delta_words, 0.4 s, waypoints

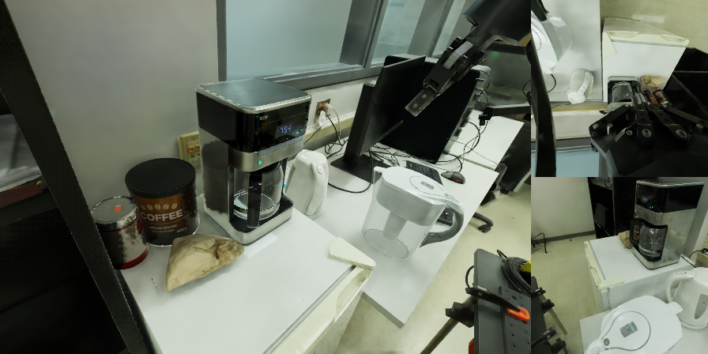R 240 105 387, -35 93 16, -66 -12 -74, 0. Camera 645, 4 55 84, 100 -8 0

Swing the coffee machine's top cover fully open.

R left 109 down 52 away 91 tipaway 16 ccw 8 tipleft 11 close 1
